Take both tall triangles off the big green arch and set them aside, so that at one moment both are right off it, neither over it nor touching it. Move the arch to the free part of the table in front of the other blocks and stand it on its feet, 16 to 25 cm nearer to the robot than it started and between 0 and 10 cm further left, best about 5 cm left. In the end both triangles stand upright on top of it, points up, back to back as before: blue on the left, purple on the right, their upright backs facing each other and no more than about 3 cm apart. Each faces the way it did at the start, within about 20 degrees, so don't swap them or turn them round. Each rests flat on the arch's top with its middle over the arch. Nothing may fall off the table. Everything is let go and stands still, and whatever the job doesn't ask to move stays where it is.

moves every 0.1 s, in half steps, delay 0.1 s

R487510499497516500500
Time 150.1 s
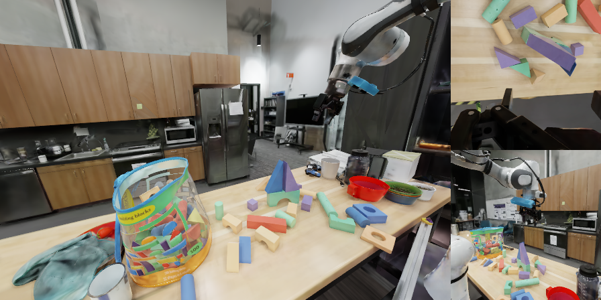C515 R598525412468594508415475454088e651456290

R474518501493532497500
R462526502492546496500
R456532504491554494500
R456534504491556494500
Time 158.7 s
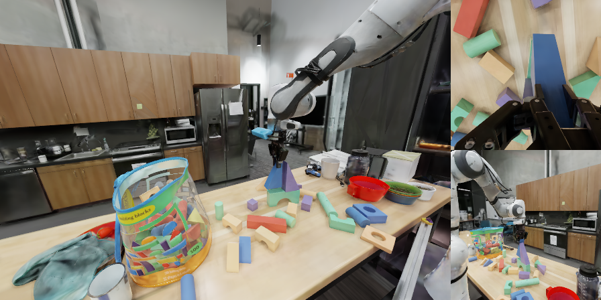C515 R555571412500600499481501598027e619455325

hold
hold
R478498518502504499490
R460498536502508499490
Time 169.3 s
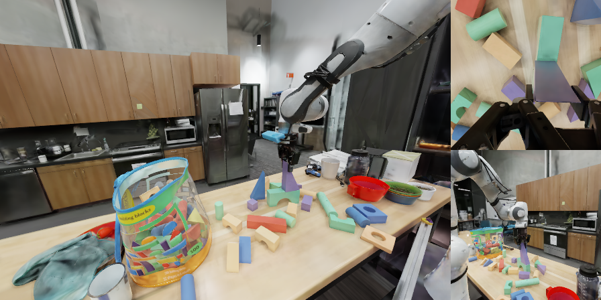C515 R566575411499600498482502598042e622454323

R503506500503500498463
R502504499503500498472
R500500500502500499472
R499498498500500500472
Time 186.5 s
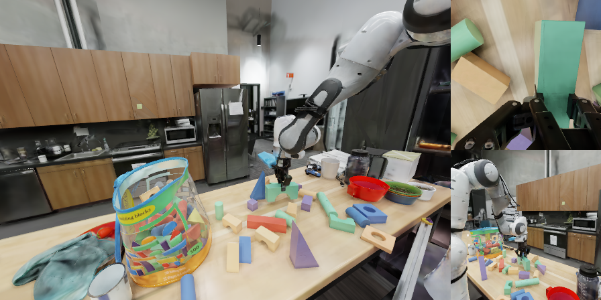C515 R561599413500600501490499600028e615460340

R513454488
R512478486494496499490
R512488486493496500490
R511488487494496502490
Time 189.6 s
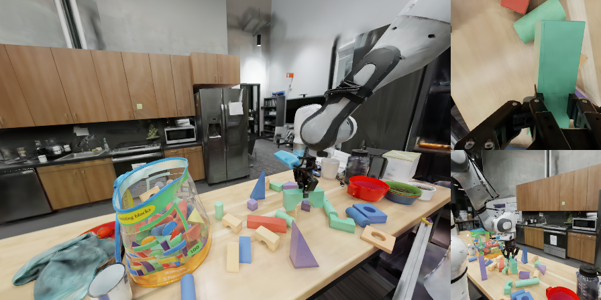C515 R573592383500600497494503600028e623452309

R524490431507500503490
R525488428507500503490
R528488423507500503490
R530490415506500501490
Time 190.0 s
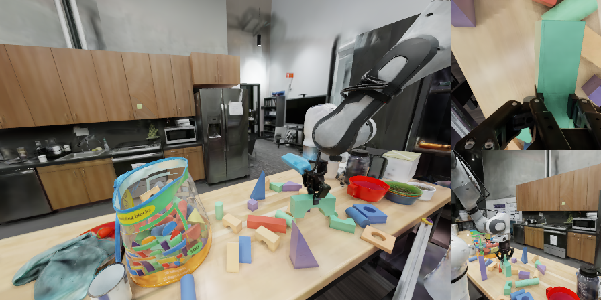C515 R577592372500600497496503600028e628452299

R533502412506500501490
R532512415
R525530435
R520542459506498498490e411544389
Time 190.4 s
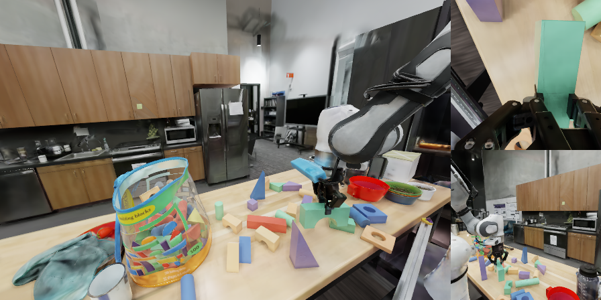C515 R580594360499600497497503600028e631455287

R520546483508498497490e405534430
R519544496505498496490
R511536502
R502528506
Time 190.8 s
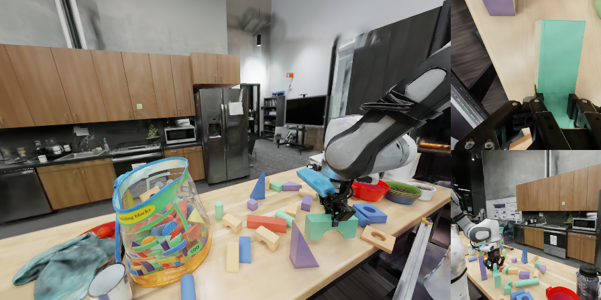C515 R583601355500600499497501600028e620459276

R494526505
R490526500
R489528498
R486526498
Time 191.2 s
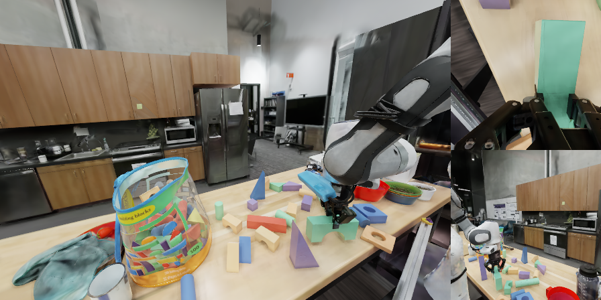C515 R585604356500600501498499600028e617458279

R486526498
R485520496
R483514497
R483508497e488496521
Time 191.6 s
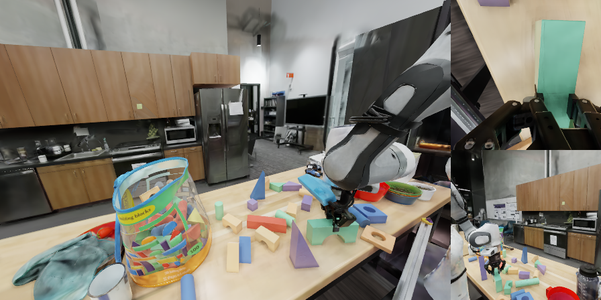C515 R585607356501600501498499600028e615457284

R483504500e489498513
R483502500
R481502501
R483500500
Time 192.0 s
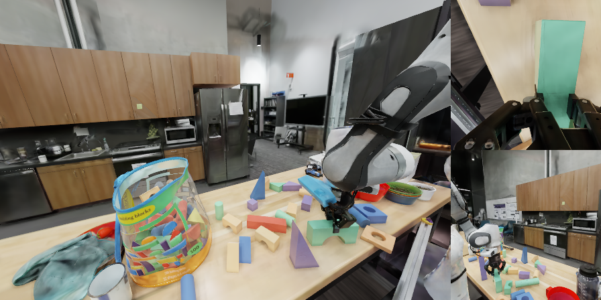C515 R585607356500600501497500600028e614457286

R487502499
R492502499
hold
hold
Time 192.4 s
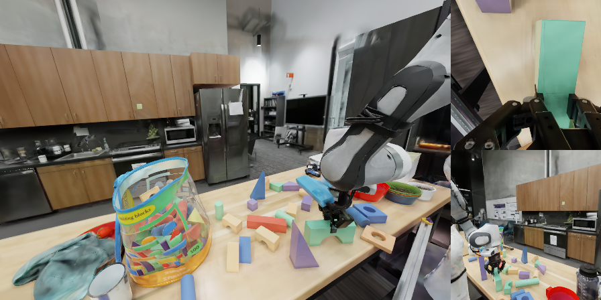C515 R583607356499600500496500600028e614456287

hold
hold
hold
hold
R503500500500500500530
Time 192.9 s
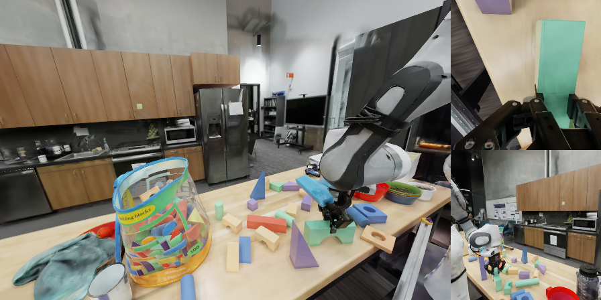C515 R583608356499600500496500600028e614456287

R503500500500500500530
R503500500500500500530
R503500500500500500522
R503500500502500499513
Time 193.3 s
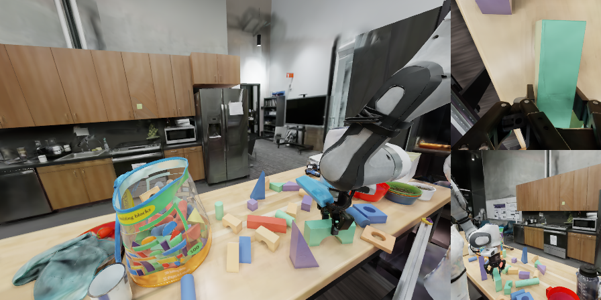C515 R583608356499600500496500600050e614456287

hold
hold
hold
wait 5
R500470500500500500531
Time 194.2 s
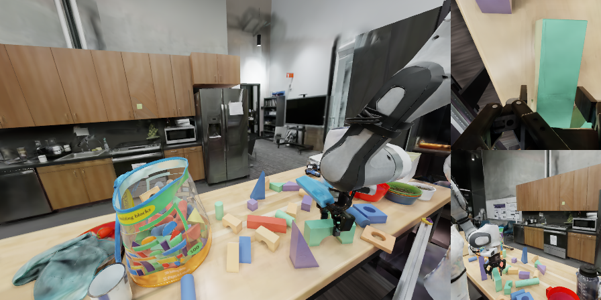C515 R583608356499600500496500600058e614457286

R500442500500500500531
R496402498500500500529
R492368499502498499519
R478354494506496498510
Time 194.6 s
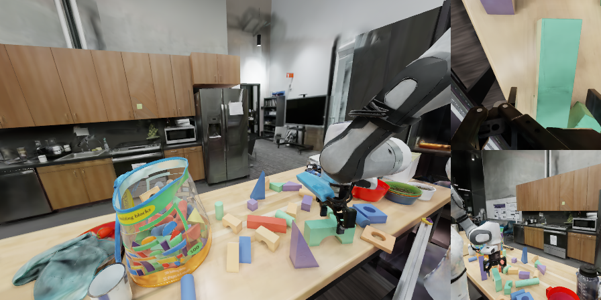C515 R583602355499600497497503600083e617459277

R469352485508498497500
R455372471508500497500e555596364
R442392460e543578402
R433420455
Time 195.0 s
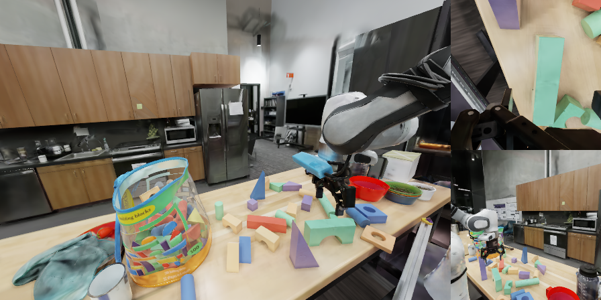C515 R576584354498600499495500600089e624470256

R428442451
R431462451
R427476449
R428482451
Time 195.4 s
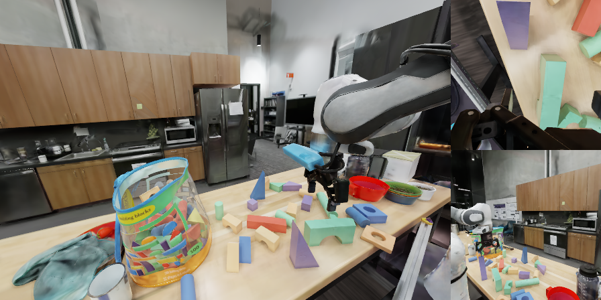C515 R566576348498600502495498600089e628476250

R428488451495502496500
R433492455492502499500
R451494463493502500500
R458494469491504501500e487492509
